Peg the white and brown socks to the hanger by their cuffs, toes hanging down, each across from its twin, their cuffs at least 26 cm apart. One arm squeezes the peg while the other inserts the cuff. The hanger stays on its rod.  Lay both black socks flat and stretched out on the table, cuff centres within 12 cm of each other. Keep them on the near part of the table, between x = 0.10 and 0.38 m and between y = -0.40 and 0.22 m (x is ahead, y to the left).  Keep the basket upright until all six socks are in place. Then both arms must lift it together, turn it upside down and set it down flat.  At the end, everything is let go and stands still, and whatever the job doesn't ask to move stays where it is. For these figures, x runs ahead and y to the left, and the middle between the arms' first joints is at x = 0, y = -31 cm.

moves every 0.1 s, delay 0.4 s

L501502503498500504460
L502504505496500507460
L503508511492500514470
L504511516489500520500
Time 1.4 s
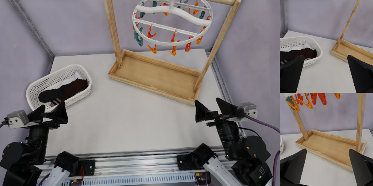C558 R562633333483483597597516520086 L417634330492485598595470503087

L505512519486501524500
L507512518486504526500
L507511517486506525500
L505511516486506525500
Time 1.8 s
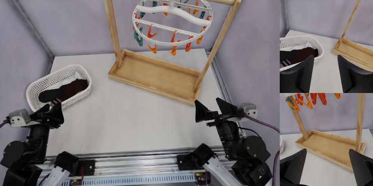C558 R562633333483483597597516520086 L417636332491488599596474506047

L504511516486507524500
L504511516486508523500
L502512516486509522500
L502512515486509521500
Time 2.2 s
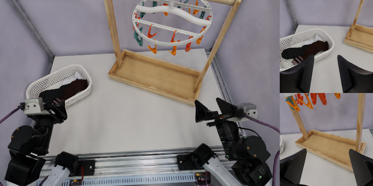C558 R562633333483483597597516520086 L418641338491502600600496509046

L502511515487511519500
L502511515487511518500
L500511515487511517500
L500511515487512516500
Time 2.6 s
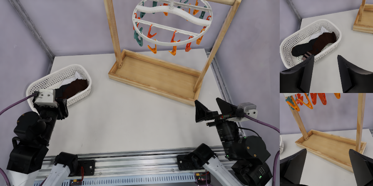C558 R562633333483483597597516520086 L417646342492516598599515505046

L499512515487513515500
L498512514487513514500
L498512514488514513500
L499511514488514511500
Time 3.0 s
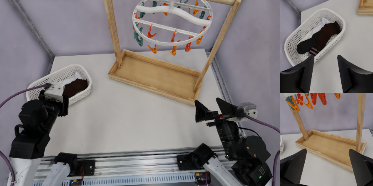C558 R562633333483483597597516520086 L416652348495533594594533494046

L498511514489514510500
L497511513489515509500
L496511513489515507500
L496511512490515506500
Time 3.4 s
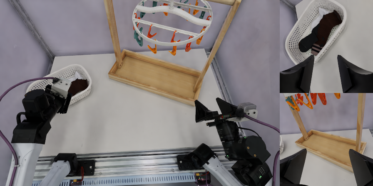C558 R562633333483483597597516520086 L414659352497547588589542481046

L497511512490516505500
L497512511491517504500
L496512511491517502500
L496512511492516501500
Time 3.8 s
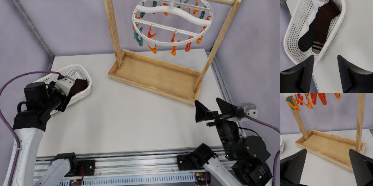C558 R562633333483483597597516520086 L411664355500558581584545468046

L497511510492516500500
L497511509493517499500
L496511509494516497500
L496510509495516496500
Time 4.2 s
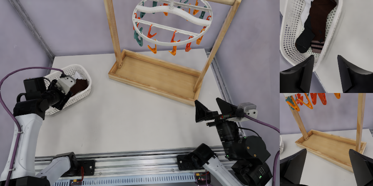C558 R562633333483483597597516520086 L407671359506570572577542453046

L497512509495516495500
L498512508496516494500
L497511507497516493500
L497511507497515492500
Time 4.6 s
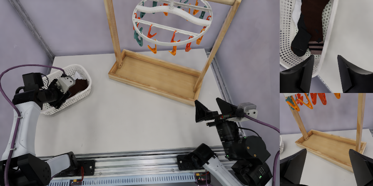C558 R562633333483483597597516520086 L404678361513577562572536441046

L501505505499512493500
L502504505500511492500
L503502503501511492500
L501502504501510491500
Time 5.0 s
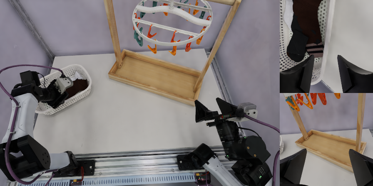C558 R562633333483483597597516520086 L400684363521581555567529431046

L503501504501508492500
L505500503501507492500
L505498503502507492500
L503499503502506492500
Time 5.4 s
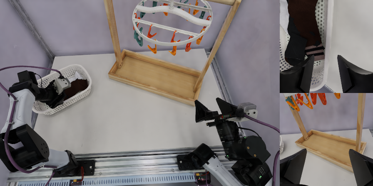C558 R562633333483483597597516520086 L397687365528581551562525426046

L502501503501506492500
L503501502501506492500
L505498502501506492500
L506495501502505493500
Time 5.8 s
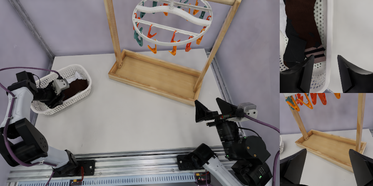C558 R562633333483483597597516520086 L396689365532581549560523423046

L508493501502504494500
L508493500502503494500
L508493500502502494500
L508493500502502494500
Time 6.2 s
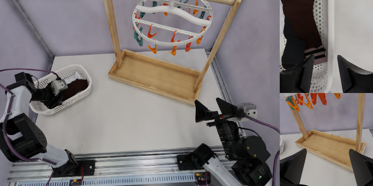C558 R562633333483483597597516520086 L394692366536580547558520421046

L507494501502502495500
L505495501501501496500
L503497500
hold
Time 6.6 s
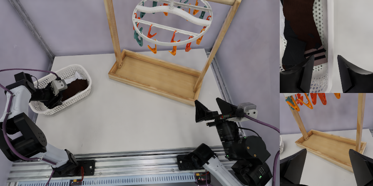C558 R562633333483483597597516520086 L394691366537580547557520421046

hold
L499502500
L499502500
hold
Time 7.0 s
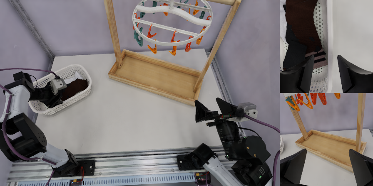C558 R562633333483483597597516520086 L396689366542577549557519420046

hold
hold
hold
L502510503
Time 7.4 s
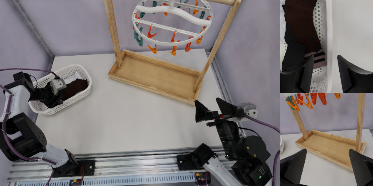C558 R562633333483483597597516520086 L396689366542577548557519420046

L505520506
L508530508500498501500
L510536509
L509533510
L505526512500497502500
L501519509500497503500
L501517507500497503500
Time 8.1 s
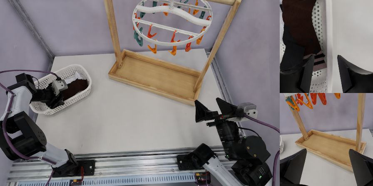C558 R562633333483483597597516520086 L397694367543577548557518420046

L501516504500497503500
L501517503499498503500
L501517502498498502500
L501516503498498502500
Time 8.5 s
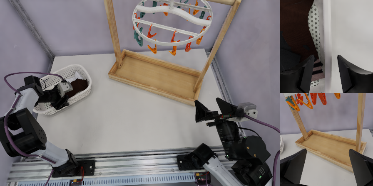C558 R562633333483483597597516520086 L400700370543576549558518420046

L502517501498498502500
L502516500498498503500
L502513500498498503500
L500510500498498503500
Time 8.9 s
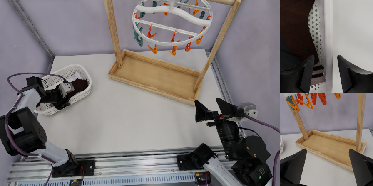C558 R562633333483483597597516520086 L400703371543576550558519421046

L499508499498498502500
L499508498498498502500
L500508498498498502500
L499507498498498502500
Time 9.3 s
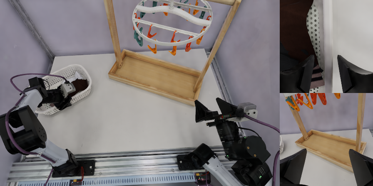C558 R562633333483483597597516520086 L401705371542576550558519421046

L500507498
L500504499
L500503499
hold
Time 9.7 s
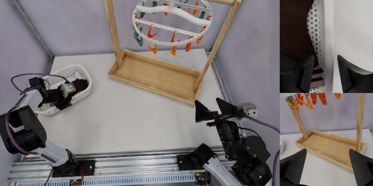C558 R562633333483483597597516520086 L401706372542576550559519421046

L500500500500500500460
L500500500500501500460
L500499500500501500466
L500499500501501500490
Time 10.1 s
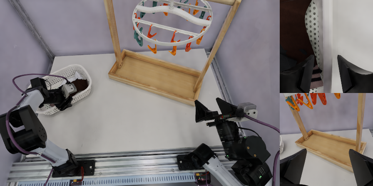C558 R562633333483483597597516520086 L400707371540577549559519422046

L500499500501501500490
L500499500501501500490
hold
hold
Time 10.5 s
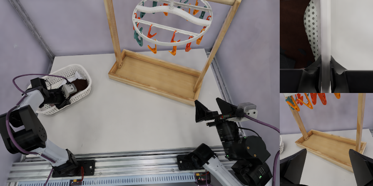C558 R562633333483483597597516520086 L400708371540578549560519422011

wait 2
L501493500
L502487501
L515485505501493500490
L527483510501486500490
L537484514501479500490
L538485518502474500490
L530487523504470501490
L523487525505467501490
L520487526505465502490
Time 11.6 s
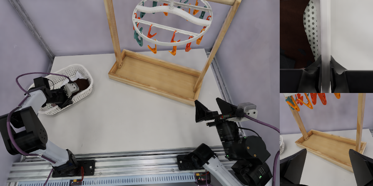C558 R562633333483483597597516520086 L406707371538579549562517424011

L517486525506464502490
L514486525506463502490
L511486525507463502490
L509486526507463502490
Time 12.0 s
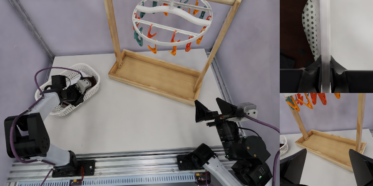C558 R562633333483483597597516520086 L419707375529580553575515436011

L508486527508463502490
L506484528508463502490
L504483527508463502490
L502483525508463502490
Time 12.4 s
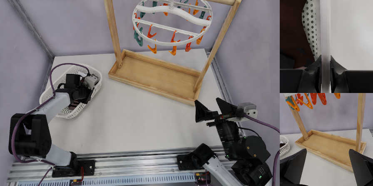C558 R562633333483483597597516520086 L428707378514581556588516455011

L500483522508464503490
L498483519508464503490
L496483518508464504490
L493483517507464504490
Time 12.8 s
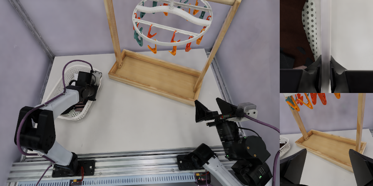C558 R562633333483483597597516520086 L433708382498582558596517480011

L490483515507465505490
L487483513507465505490
L485483510507466506490
L483483508506466507490
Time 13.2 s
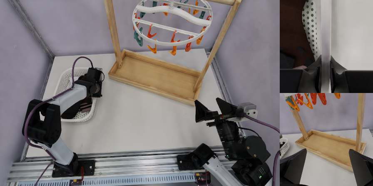C558 R562633333483483597597516520086 L436708385483582555598517506011

L481484507506467507490
L479483506506467508490
L476484504506467508490
L473484502505468509490
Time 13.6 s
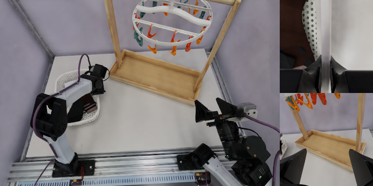C558 R562633333483483597597516520086 L436708388469582548593517532011

L469484501505468509490
L466483499504468510490
L462483498503468510490
L458484496503468510490
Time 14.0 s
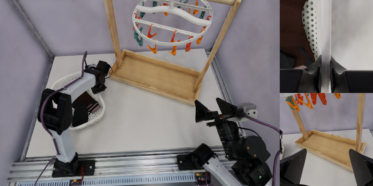C558 R562633333483483597597516520086 L434708390458582538582517555011

L456484494502469511490
L454484492501470511490
L453484492501471511490
L451484490500471511490
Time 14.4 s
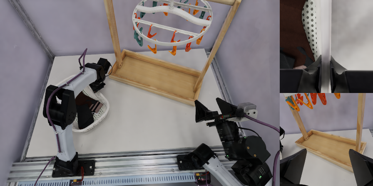C558 R562633333483483597597516520086 L430708390450582526565516574011

L450484488500472511490
L448484487499472511490
L449484485498474511490
L458484486497480511490
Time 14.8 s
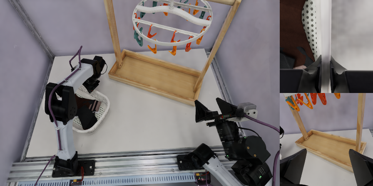C558 R562633333483483597597516520086 L421708390445583511542516589011

L462485486497484511490
L467486486497487510490
L468487487497489510490
L469487488496490509490
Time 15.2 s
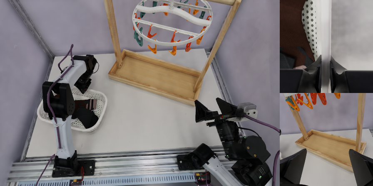C558 R562633333483483597597516520086 L410708388443582496517516597011

L471488489496491509490
L476488489496494509490
L481491489496496509490
L484493490496498509490
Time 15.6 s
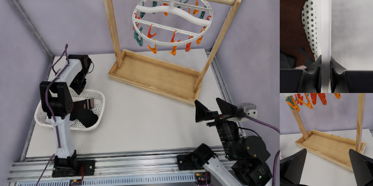C558 R562633333483483597597516520086 L404708386443582489504517599011

L485496490496498508490
L484499490496498508490
L484499490496498508490
L485499490496498508490
